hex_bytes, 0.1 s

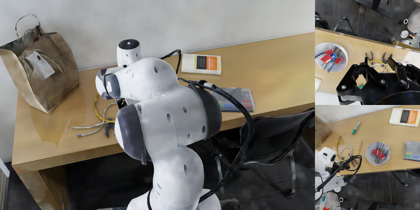R -105 915 836, -1 100 8, -90 3 -44, 66. Camera 1101, -1 73 68, 100 1 0

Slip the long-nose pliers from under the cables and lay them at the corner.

7887C089C7E082673D441
